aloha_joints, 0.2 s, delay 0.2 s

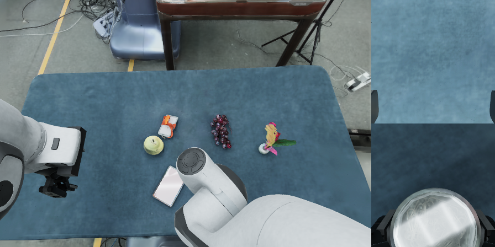R joints -7 3 35 -157 -17 146 117, 304 -106 65, -12 -22 -97, -88 47 0, 56. L joints 1 -40 0 -152 -1 112 45, 335 252 322, 0 -2 -100, -100 -2 0, 85. Camera 226 -27 851, 40 1 -91, 2 -100 -1
[0.009, -0.699, 0.007, -2.655, -0.018, 1.955, 0.786, 1.00, -0.120, 0.044, 0.602, -2.746, -0.303, 2.549, 2.034, 0.66]

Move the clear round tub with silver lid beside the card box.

[0.009, -0.699, 0.007, -2.655, -0.018, 1.955, 0.786, 1.00, -0.214, 0.038, 0.498, -2.765, -0.394, 2.575, 1.908, 0.52]
